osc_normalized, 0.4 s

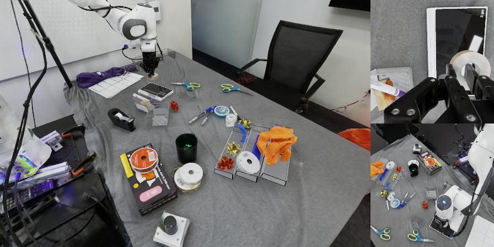R 632 199 130, -4 12 -99, 95 30 0, 21. Camera 258 -721 617, 40 63 -67, 82 -57 -5

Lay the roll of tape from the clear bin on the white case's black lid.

[0.024, 0.014, -0.293, 0.000, 0.000, 0.000, 0.99]
